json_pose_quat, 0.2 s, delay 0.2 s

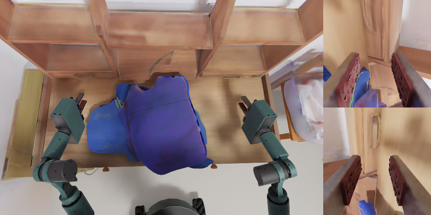R 722 -298 96, 87 5 -50, -50 -1 -87, 26. L 789 311 114, 86 -19 -47, 47 -8 88, 28. Base. Camera 562 63 788, 24 -6 -97, -11 -99 3
{"right": {"position": [0.722, -0.298, 0.096], "rotation": [0.369, -0.624, 0.600, -0.339], "gripper": 0.026}, "left": {"position": [0.789, 0.311, 0.114], "rotation": [0.404, 0.664, 0.544, 0.315], "gripper": 0.028}, "base": [0.000, 0.000, 0.000]}

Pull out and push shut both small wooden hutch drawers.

{"right": {"position": [0.797, -0.302, 0.068], "rotation": [0.317, -0.601, 0.651, -0.339], "gripper": 0.021}, "left": {"position": [0.852, 0.343, 0.076], "rotation": [0.340, 0.653, 0.599, 0.313], "gripper": 0.021}, "base": [0.000, 0.000, 0.001]}
